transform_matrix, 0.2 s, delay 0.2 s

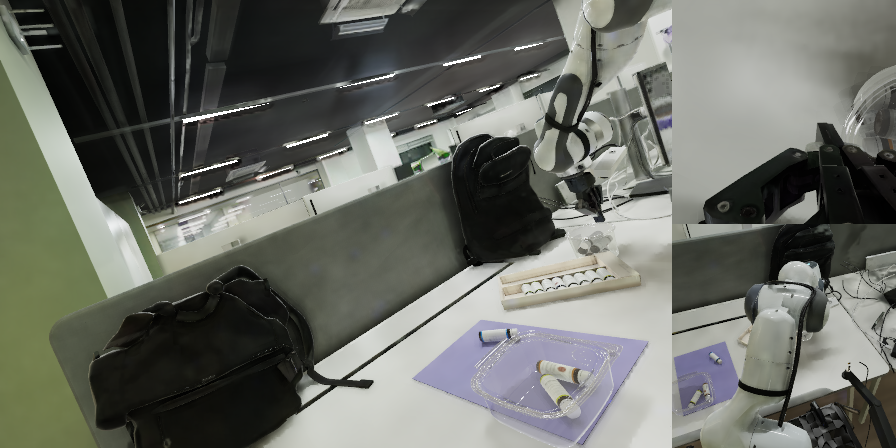R 570 -472 90, 0 -23 -97, 0 97 -23, 0. Camera 63 607 411, 88 -46 -6, -45 -81 -37
matrix: -1.000 0.001 -0.004 0.570 0.002 0.973 -0.229 -0.472 0.004 -0.229 -0.973 0.090; gripper: 0.000

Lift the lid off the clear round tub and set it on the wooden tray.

matrix: -1.000 0.001 -0.005 0.570 0.003 0.973 -0.229 -0.472 0.005 -0.229 -0.973 0.092
